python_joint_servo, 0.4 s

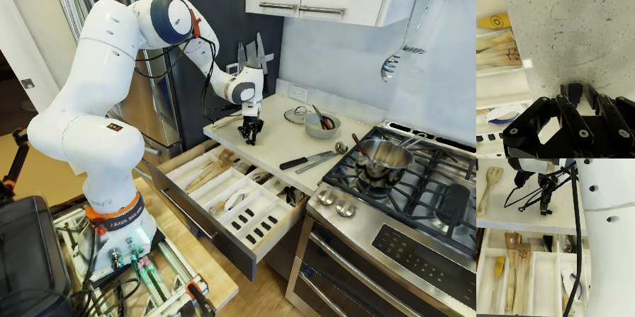R joints 25 42 -19 -104 21 142 95, 637 83 14, -1 0 -100, 98 -19 -1, 36. Camera -77 -525 638, 56 55 -62, 69 -72 -1
arm.servo_j([0.436, 0.736, -0.324, -1.813, 0.366, 2.485, 1.653])
arm.gripper.move(0.036)

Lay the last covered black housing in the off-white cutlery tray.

arm.servo_j([0.436, 0.736, -0.324, -1.813, 0.366, 2.486, 1.653])
arm.gripper.move(0.000)
